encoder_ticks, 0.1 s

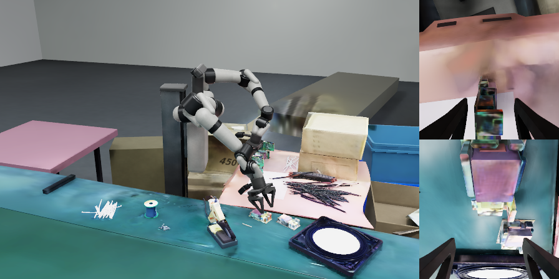R joints -14 114 -35 -119 -53 -17 -25, 388 -492 62, 34 -24 -91, 57 82 0, 66. L joints -86 22 -94 -97 -13 -44 -63, 310 -16 94, -24 9 -97, 34 94 0, 46. Torso joints 560. Base. Camera 320 -1876 863, -11 93 -34, 99 12 0
1884,3342,1649,695,1445,1856,1766,66,1064,2301,979,942,1895,1545,1326,46,560,0,0,2048

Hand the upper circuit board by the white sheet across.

1883,3342,1649,694,1446,1854,1766,68,1065,2300,979,944,1895,1545,1328,46,560,0,0,2048
